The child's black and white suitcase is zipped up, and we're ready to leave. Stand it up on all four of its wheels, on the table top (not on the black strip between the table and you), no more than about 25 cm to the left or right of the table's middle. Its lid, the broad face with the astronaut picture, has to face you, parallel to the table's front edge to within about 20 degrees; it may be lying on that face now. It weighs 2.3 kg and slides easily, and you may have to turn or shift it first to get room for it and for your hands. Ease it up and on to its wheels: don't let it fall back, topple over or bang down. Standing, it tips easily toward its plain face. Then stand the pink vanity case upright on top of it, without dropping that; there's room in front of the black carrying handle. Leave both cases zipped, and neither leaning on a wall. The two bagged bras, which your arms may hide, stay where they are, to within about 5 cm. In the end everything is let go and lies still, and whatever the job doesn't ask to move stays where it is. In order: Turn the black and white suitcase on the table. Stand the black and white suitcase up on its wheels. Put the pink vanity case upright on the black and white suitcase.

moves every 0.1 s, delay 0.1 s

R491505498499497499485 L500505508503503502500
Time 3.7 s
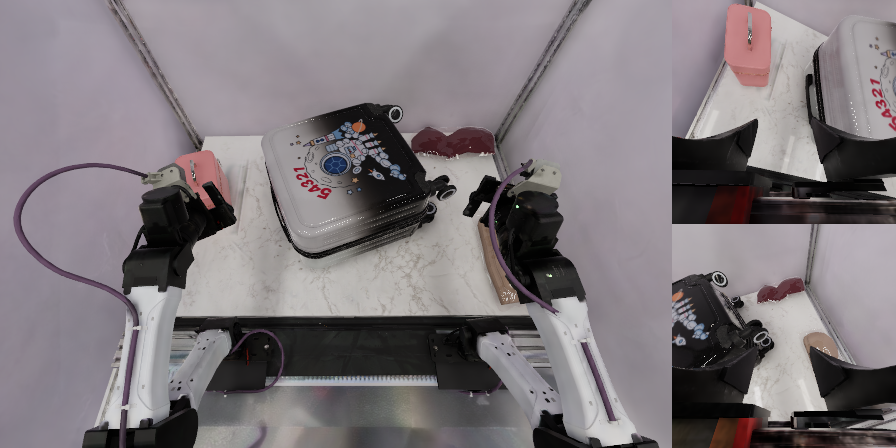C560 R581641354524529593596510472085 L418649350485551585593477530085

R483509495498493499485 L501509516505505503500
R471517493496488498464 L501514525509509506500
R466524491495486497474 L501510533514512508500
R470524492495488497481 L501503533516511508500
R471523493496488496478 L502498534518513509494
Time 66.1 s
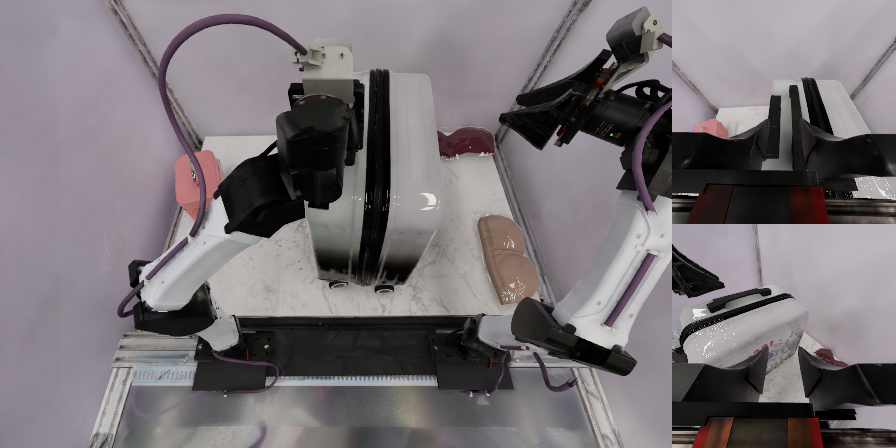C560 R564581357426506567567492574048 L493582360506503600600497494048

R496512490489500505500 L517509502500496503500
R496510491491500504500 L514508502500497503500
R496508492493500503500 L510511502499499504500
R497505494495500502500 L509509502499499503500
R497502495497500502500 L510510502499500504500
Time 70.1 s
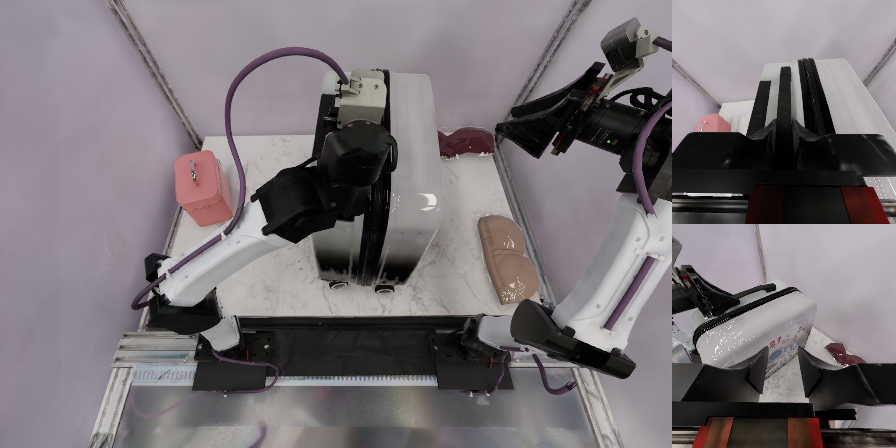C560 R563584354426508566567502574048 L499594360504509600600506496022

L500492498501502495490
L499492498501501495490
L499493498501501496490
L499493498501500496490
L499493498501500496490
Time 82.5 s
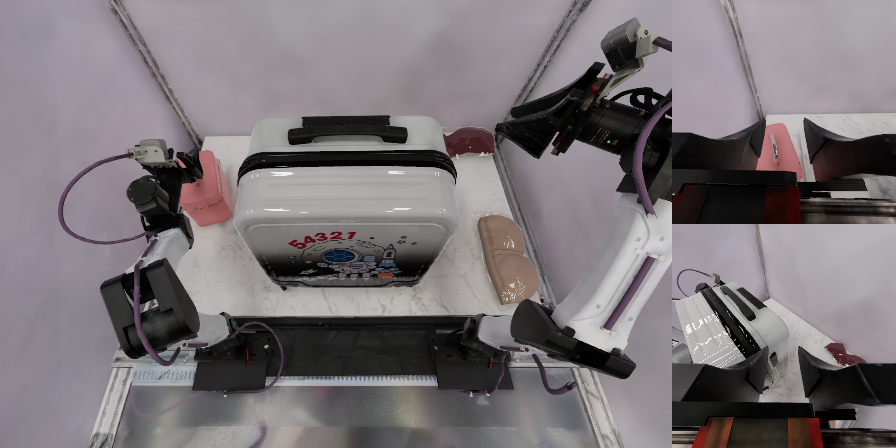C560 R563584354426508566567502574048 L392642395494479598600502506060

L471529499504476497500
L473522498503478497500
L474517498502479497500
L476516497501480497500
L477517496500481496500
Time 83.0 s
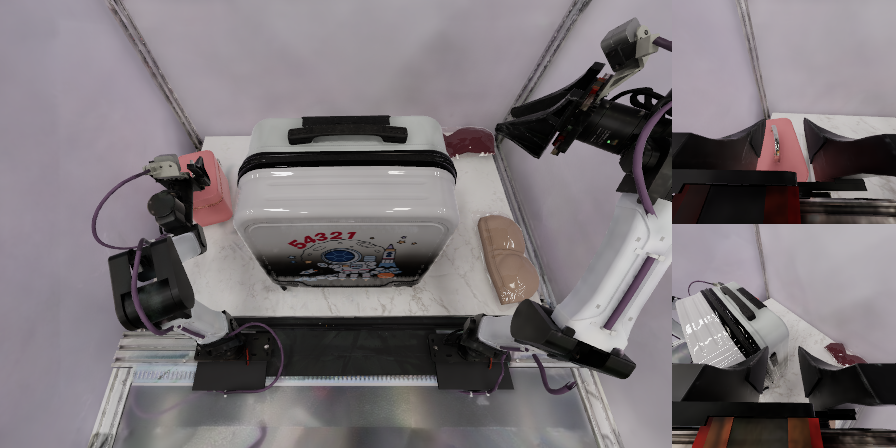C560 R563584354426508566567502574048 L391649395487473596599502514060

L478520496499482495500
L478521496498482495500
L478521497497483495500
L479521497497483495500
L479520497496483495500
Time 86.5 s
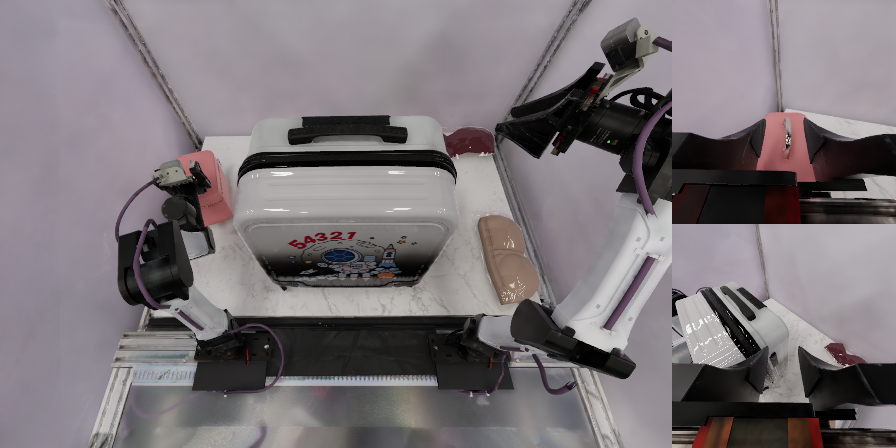C560 R563584354426508566567502574048 L384659398470474592595499531060

L496509515
L496505512
L496505511
L496508512
L496511513
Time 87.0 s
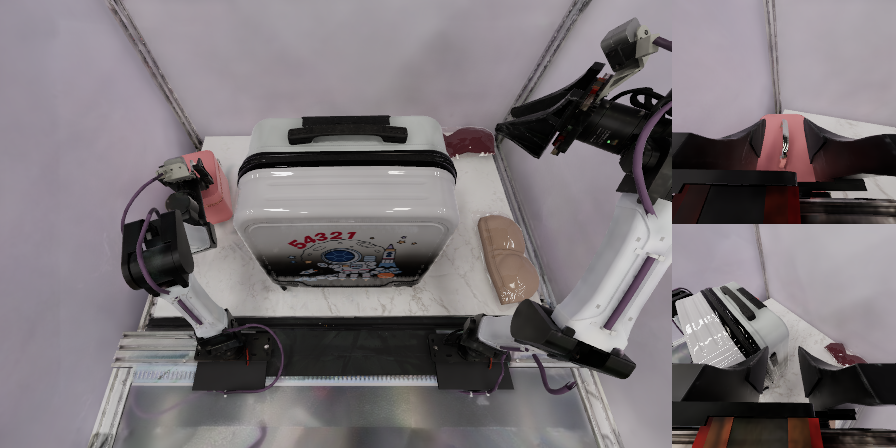C560 R563584354426508566567502574048 L384660402470473592595499531060

L496511513
L495511513
L496509510
L497508507499498499460
L498507505499498499460
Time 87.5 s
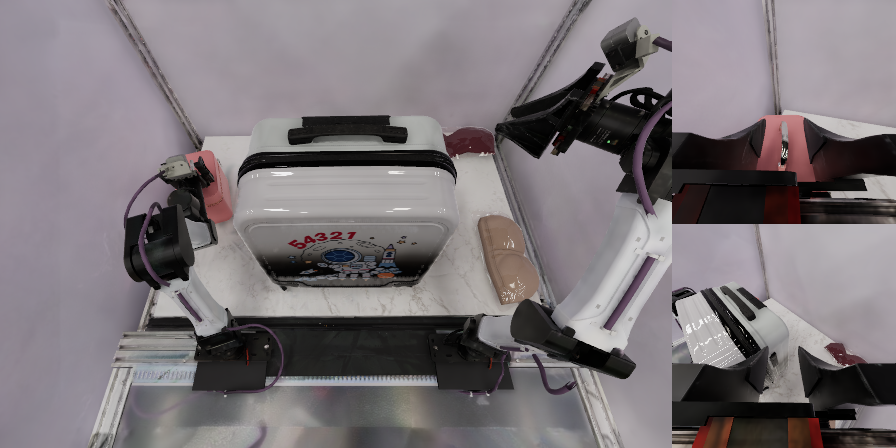C560 R563584354426508566567502574048 L383662405470473592595499531055

L498506504499498499460
L498506504499499499478
L497506504499499499483
L497506504499499500492
L498506503499499500492
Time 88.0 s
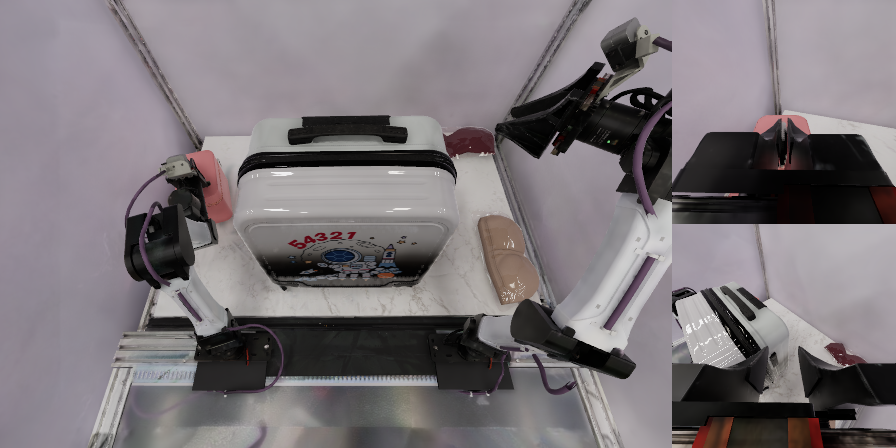C560 R563584354426508566567502574048 L383662405470473591595499531009

L498507502498499499492
L498507501
L498507501
L498507501
L499507501
L499507500
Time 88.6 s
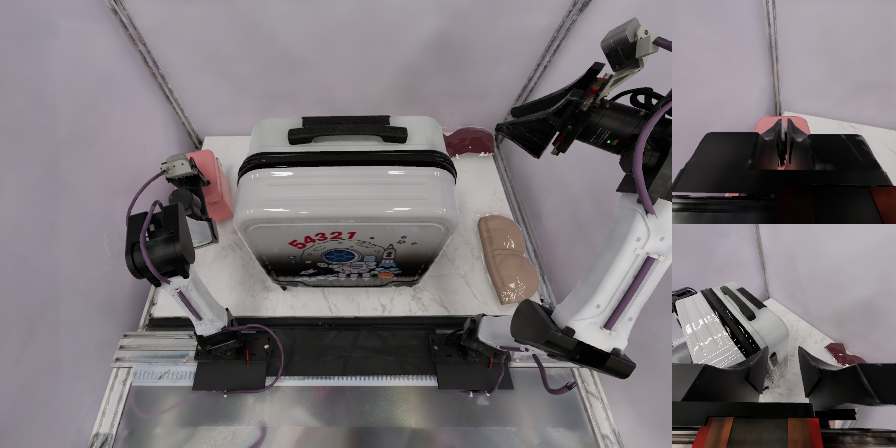C560 R563584354426508566567502574048 L383662406469472591595499532009

L499507500
L499507500
L499507500
L500507500498500499518
L500507500498500499518
L500507500498500499517
L501497499
L502487498504501502500
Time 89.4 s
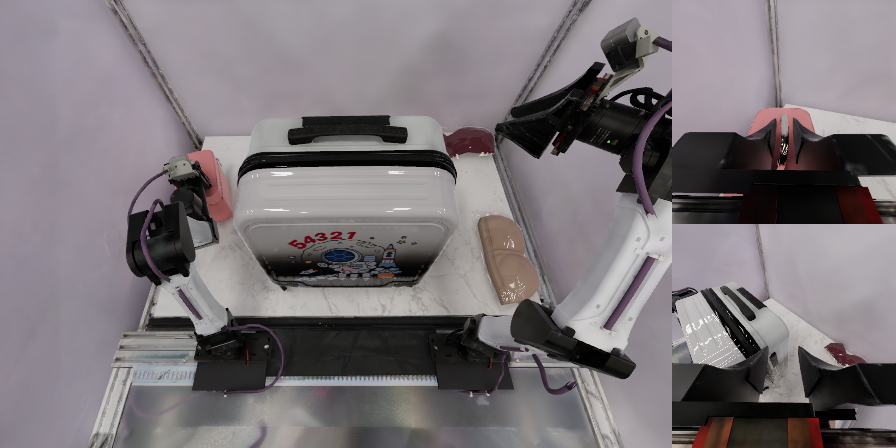C560 R563584354426508566567502574048 L382668407468479592594499533026

L503485498505501502500
L503485498505501502500
L502488499505501502500
L500492499505500502500
L500497501504500501500
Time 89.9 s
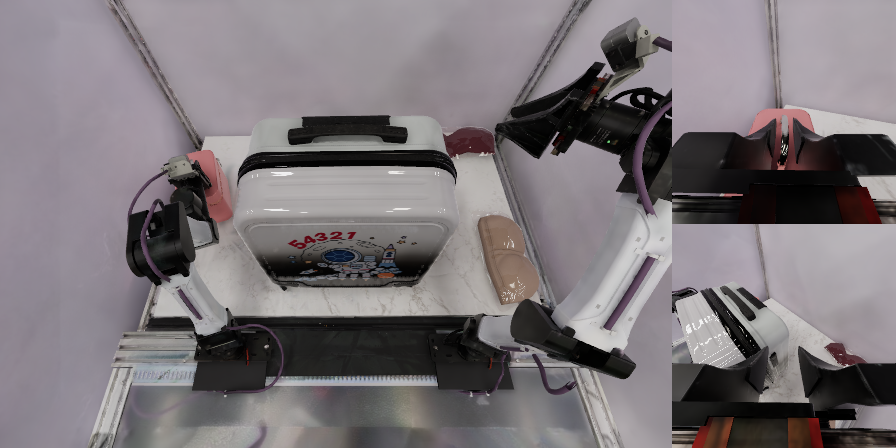C560 R563584354426508566567502574048 L382666406468477592594499533026

hold
L500505502
L499506501
L499505501499500500474
L500505501499500500474
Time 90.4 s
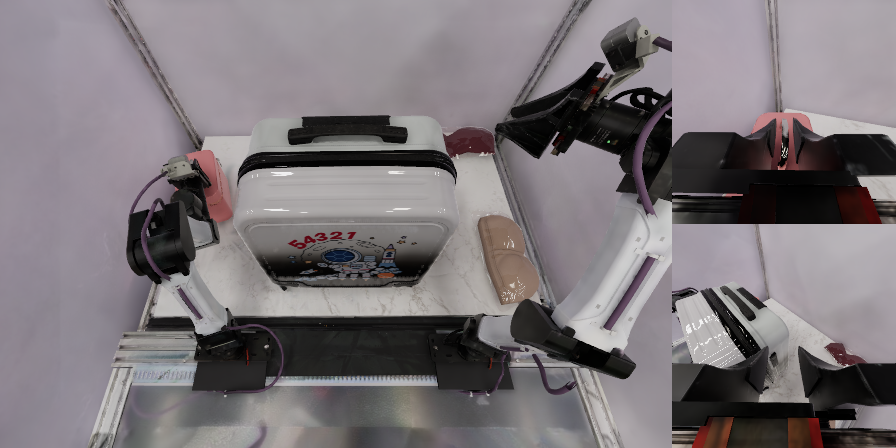C560 R563584354426508566567502574048 L382664406468473591594499533017

L500505502499500500483
L500505502499500500491
L499505501499500500491
L499505501499500500491
L500505501
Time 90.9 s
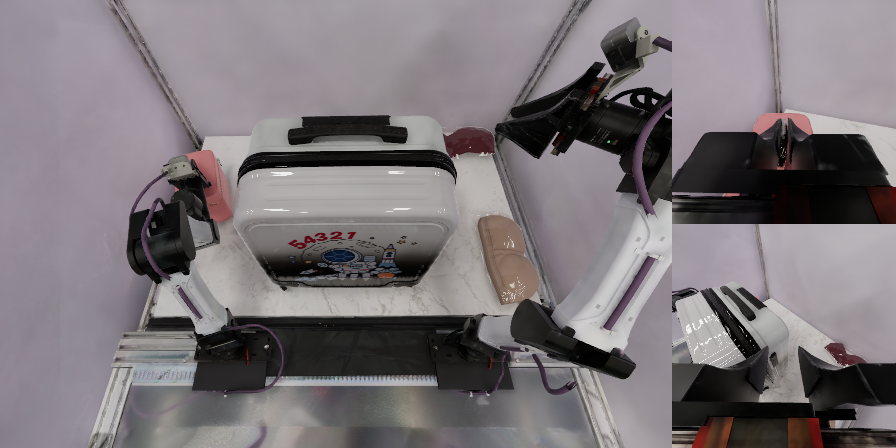C560 R563584354426508566567502574048 L382664406468473591594499533010

L501505502
L500505502
L500505501
L499505501
L500505501
L500505501
L500505501
L500494498
L501483496
L502465489
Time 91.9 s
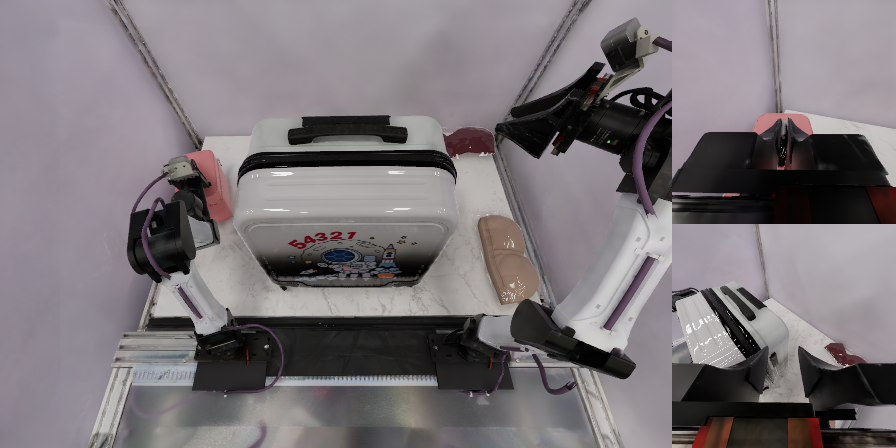C560 R563584354426508566567502574048 L382664406468472591594499533010

L504447483
L508431480497504499491
L511418479498508499491
L510427483502508500491
L510419489506511501491
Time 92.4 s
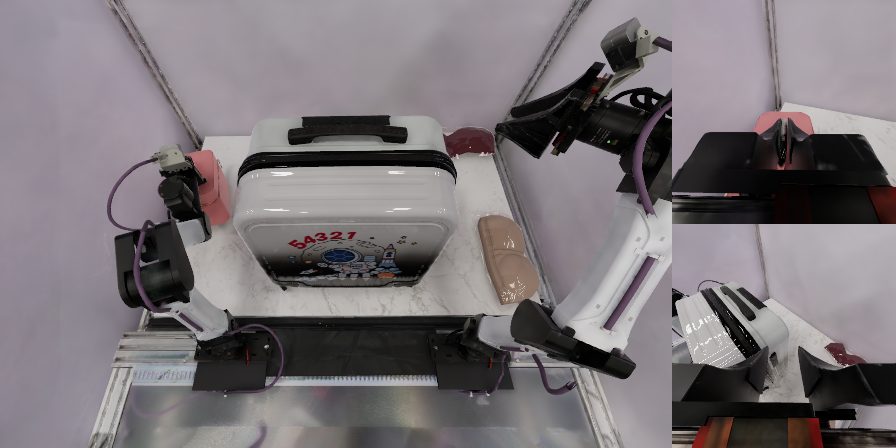C560 R563584354426508566567502574048 L384656402470487594595499531010

L513414493508513501491
L513425495509512501491
L512430492512509502491
L515417488515510503491
L512426489515508503491
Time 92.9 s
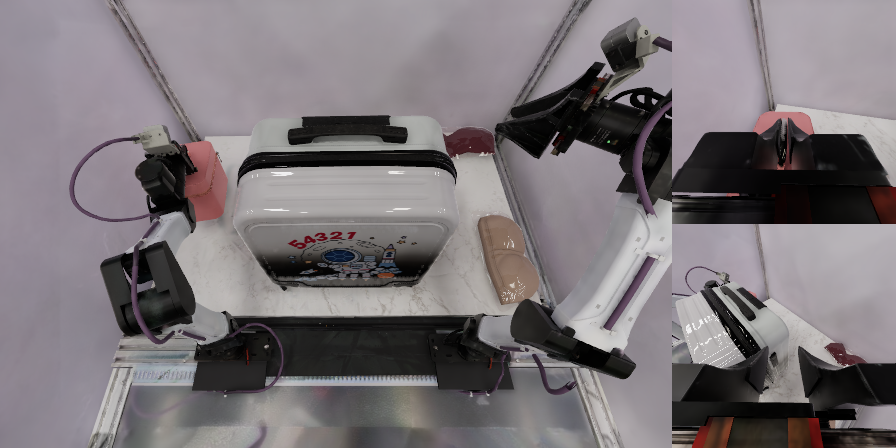C560 R563584354426508566567502574048 L386645402479493598598498521010

L509427489516506503491
L506429488518504505491
L510415486518507504491
L509417487518506504491
L508417487519505505491
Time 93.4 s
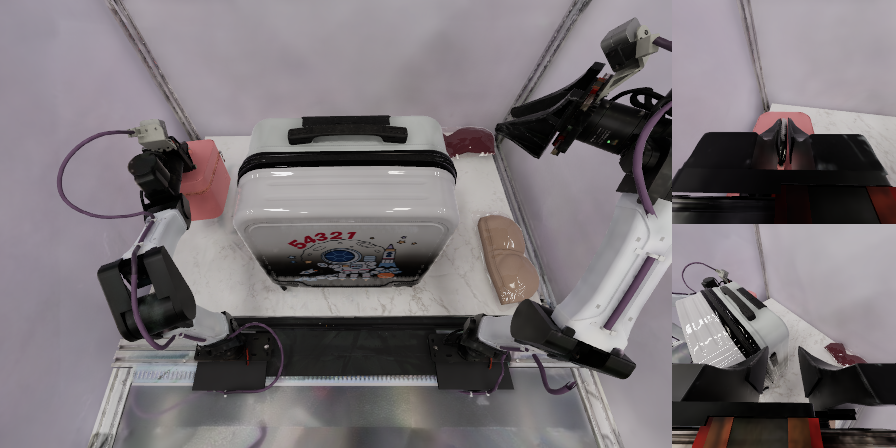C560 R563584354426508566567502574048 L388642403485496599599496515010

L508423486520503506491
L513414482519507505491
L511419483517506504491
L510420483518506504491
L509425482519504505491
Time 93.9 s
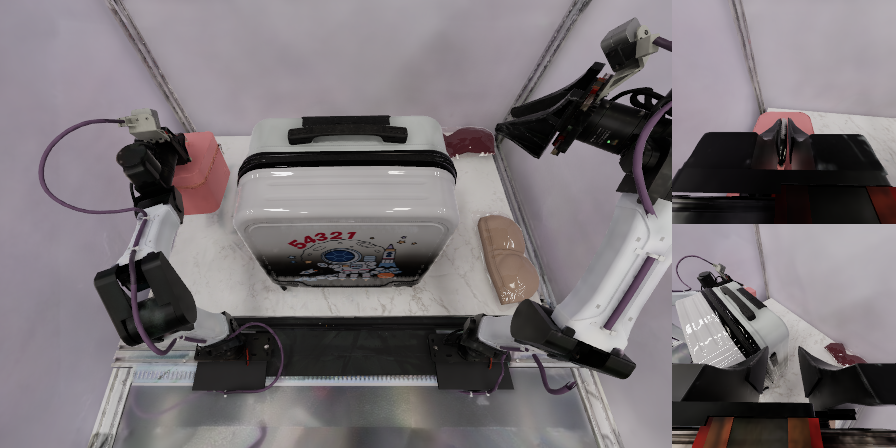C560 R563584354426508566567502574048 L390634403490494599599495510010

L513414479519507505491
L512420481517506505491
L511421481518505505491
L509428481518503506491
L515418476517507505491
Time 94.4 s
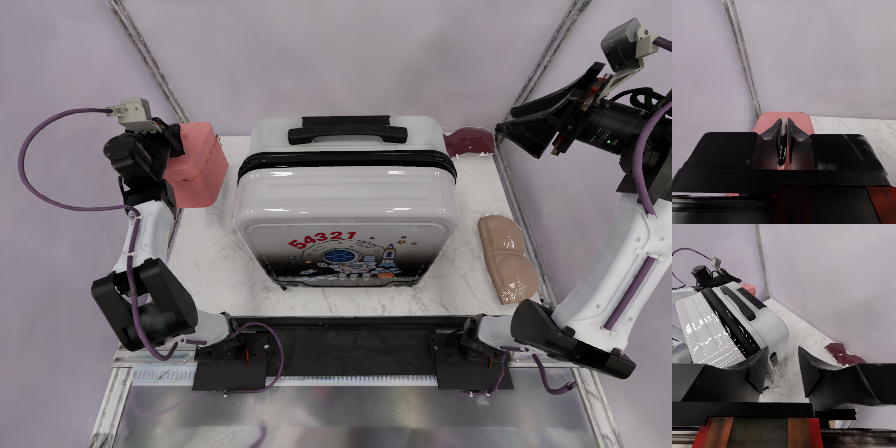C560 R563584354426508566567502574048 L392625402495491599600495504010

L513422477516506504491
L512423478517505504491
L510430478518503505491
L516421474517507504491
L514425476516506504491
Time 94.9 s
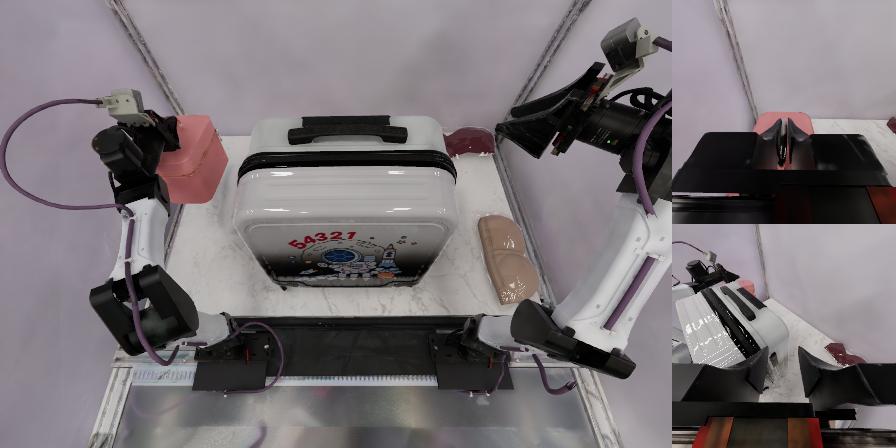C560 R563584354426508566567502574048 L393619400499490599600494500010

L512425476517505505491
L517413470517507505491
L515423472515506504491
L514428473515505504491
L518418468516507504491
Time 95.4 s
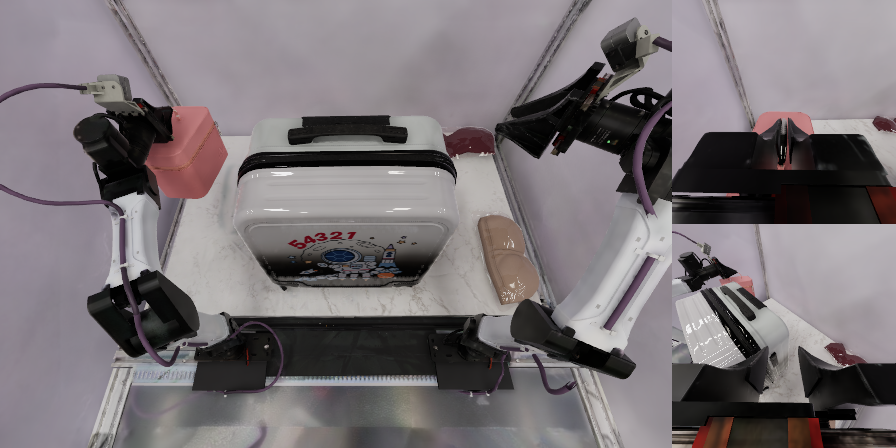C560 R563584354426508566567502574048 L395608399506487599600494493010

L516430470514506503491
L514433472514505503491
L517422467516506504491
L515432469514505503491
L514435471514503504491
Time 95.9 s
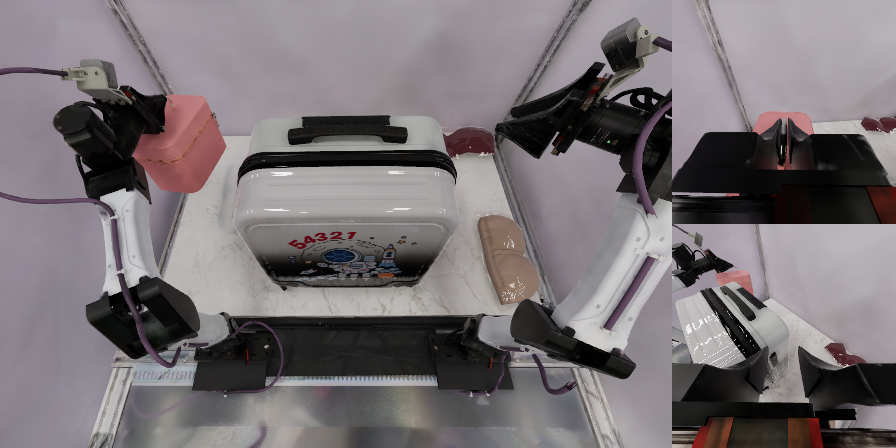C560 R563584354426508566567502574048 L397600396511487598599492488010

L517424466515505504491
L516436469513504503491
L521420460514506503491
L517431465514504504491
L520425459514506503491
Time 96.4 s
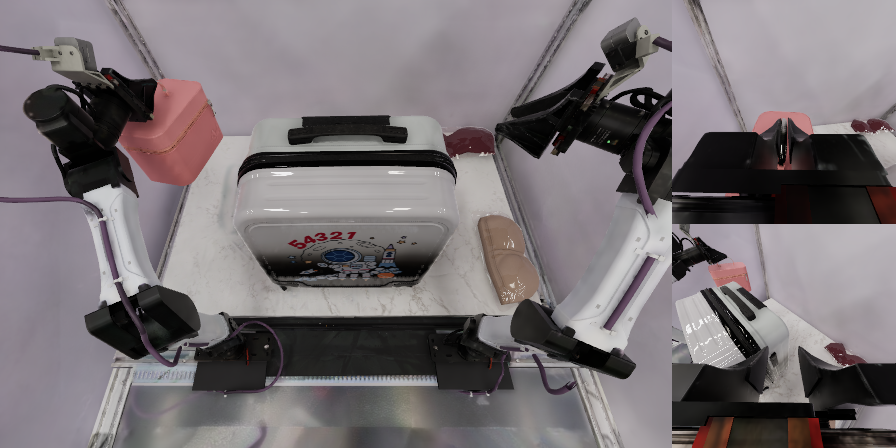C560 R563584354426508566567502574048 L400588392516483597598492483010

L517438465513504503491
L522432458512506502491
L526426453513507503491
L523436458511505502491
L527434453512506503491
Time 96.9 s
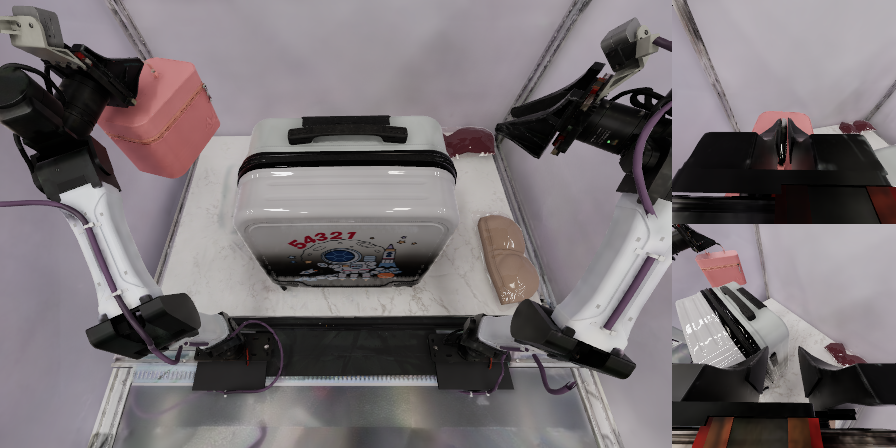C560 R563584354426508566567502574048 L405572384522477595597493476010

L529439451510507502491
L536438445509511500491
L530448453509509501491
L535451452508511500491
L539463461505515499491
